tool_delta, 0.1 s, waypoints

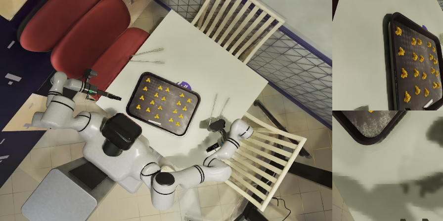R 267 1170 -142, -24 90 -37, 87 37 33, 28. L -275 1166 159, 73 65 -19, 58 -75 -32, 22. Camera 1261, 1 100 7, 100 -1 0

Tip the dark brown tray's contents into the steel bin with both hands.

R499497506504493497498 L488501502498497496499
